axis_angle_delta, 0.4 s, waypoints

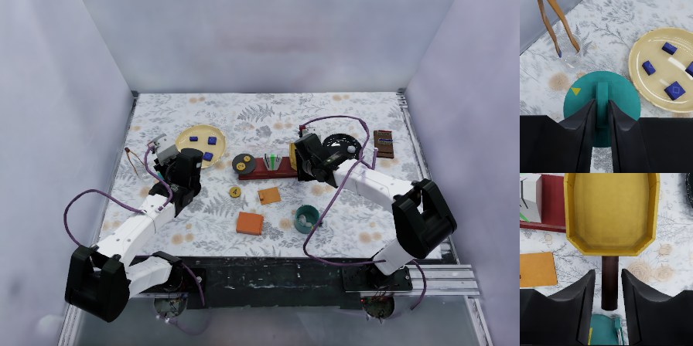R 326 -112 97, 62 10 -78, 15 -99 -1, 27. L 304 314 171, 73 57 -39, 62 -79 0, 12. Camera -174 26 968, 50 1 -87, -1 -100 -2

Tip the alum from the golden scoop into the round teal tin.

right position: 0.1 -0.2 0.2; rotation: -0.49 -0.51 -0.70 0.9; gripper: 2.7
left position: 0.0 0.0 0.0; rotation: -0.45 -0.68 -0.58 0.1; gripper: 0.0
